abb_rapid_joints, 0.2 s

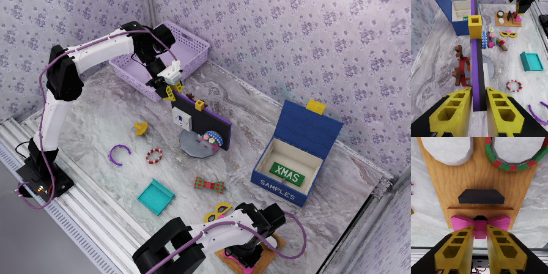R joints -14 84 48 -57 1 -16, 205 -360 39, -6 -1 -100, 2 -100 1, 17. L joints -11 126 120 -75 44 74, 431 112 176, 1 -70 -71, -100 -3 2, 18. Camera -68 -481 1057, 42 38 -82, 67 -74 -1
T_ROB_R: MoveAbsJ [-13.9,84.2,47.8,-56.7,0.9,-15.8], vmax, fine, tool0;
T_ROB_R: g_MoveTo 17.3;
T_ROB_L: MoveAbsJ [-11.3,125.5,120.5,-74.9,44.2,74.0], vmax, fine, tool0;
T_ROB_L: g_MoveTo 18.1;

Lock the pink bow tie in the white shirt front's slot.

T_ROB_R: MoveAbsJ [-13.8,82.2,52.9,-63.3,1.0,-15.7], vmax, fine, tool0;
T_ROB_R: g_MoveTo 0.0;
T_ROB_L: g_MoveTo 17.9;
